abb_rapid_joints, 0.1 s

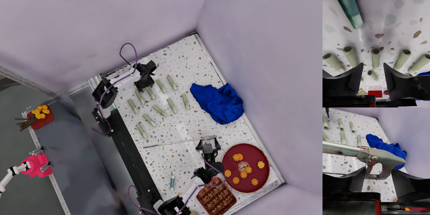R joints 6 104 60 27 -53 -34, 461 -135 169, 49 85 -17, 84 -41 35, 72. L joints 11 107 75 -58 0 -79, 328 333 47, -2 0 -100, 100 0 -2, 58. Camera 219 -13 1434, 9 13 -99, 84 -54 0
T_ROB_R: MoveAbsJ [5.6,103.5,59.9,26.7,-53.3,-34.4], vmax, fine, tool0;
T_ROB_R: g_MoveTo 72.4;
T_ROB_L: MoveAbsJ [11.1,107.3,74.7,-58.3,-0.3,-78.9], vmax, fine, tool0;
T_ROB_L: g_MoveTo 58.2;

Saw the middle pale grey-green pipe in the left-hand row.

T_ROB_R: g_MoveTo 30.4;
T_ROB_L: MoveAbsJ [10.1,109.2,74.9,-55.5,-0.4,-79.3], vmax, fine, tool0;
